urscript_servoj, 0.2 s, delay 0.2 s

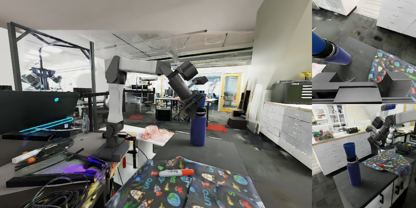R joints -11 93 86 -44 -14 -11, 402 -43 208, 64 12 -76, 11 -99 -7, 44. Camera 271 -539 319, -6 99 -11, 100 7 1
servoj([-0.1923, 1.6284, 1.4960, -0.7633, -0.2480, -0.1840])
rq_move(102)

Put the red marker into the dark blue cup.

servoj([-0.3039, 1.6023, 1.3605, -0.7220, -0.3057, -0.3268])
rq_move(103)
